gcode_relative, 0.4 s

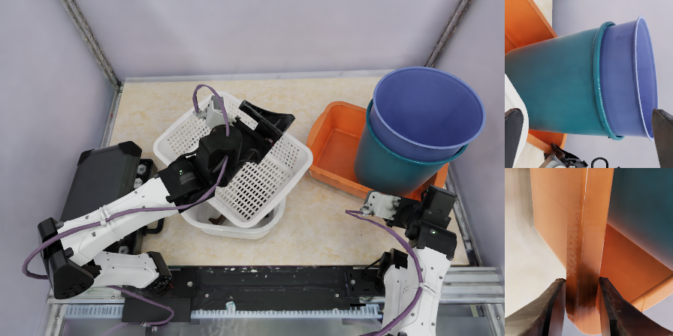R 180 -382 106, 65 -4 -76, 72 -26 64, 19. L 267 -19 364, 84 -50 -20, -1 -39 92, 83. Camera -164 14 968, 48 3 -88, 0 -100 -4

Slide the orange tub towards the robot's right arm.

T1 G91 G1 X-0.1 Y-0.4 Z0.5 A-0.1 B0.0 C-0.4 S41.6
T2 G91 G1 X0.0 Y0.0 Z0.0 A0.0 B0.0 C0.0 S83.6
